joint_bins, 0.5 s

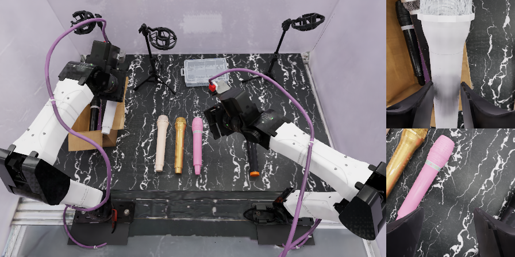R joints 43 71 57 -31 8 9, 260 -89 170, 61 38 -70, 52 -86 -1, 61. L joints -15 84 85 -58 -19 -3, 339 271 221, 57 18 -80, -3 -97 -24, 33. Camera -131 -17 834, 49 2 -87, 1 -100 -2

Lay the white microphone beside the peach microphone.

128 128 128 128 128 128 182 96 130 122 112 127 88 0
